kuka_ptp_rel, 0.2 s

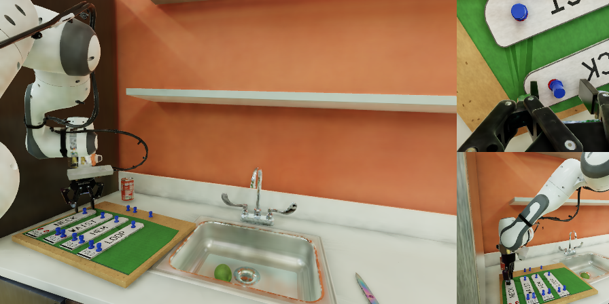R joints 21 39 15 -102 -15 140 -21, 542 379 157, 1 0 -100, -89 45 -1, 46. Camera -78 -368 532, 95 28 -16, 29 -96 5

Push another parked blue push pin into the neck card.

PTP_REL {A1 -0.45, A2 -1.85, A3 0.33, A4 -0.22, A5 0.82, A6 -1.61, A7 -0.70}
